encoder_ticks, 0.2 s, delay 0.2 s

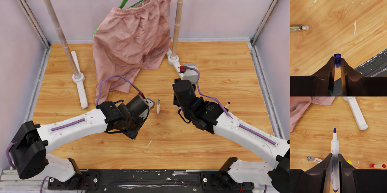R joints 46 68 50 -13 34 21, 303 -115 210, 89 12 -43, 11 -99 -5, 12. L joints -55 82 58 -42 -3 -17, 168 59 103, 26 -30 -92, -62 -78 7, 11. Camera -171 -9 979, 50 3 -86, 0 -100 -3
2568,2824,2622,1900,2437,2292,12,1422,2983,2708,1567,2012,1853,11

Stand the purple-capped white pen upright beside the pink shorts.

2718,2795,2452,2144,2547,2239,0,1453,2923,2696,1657,1971,1775,0
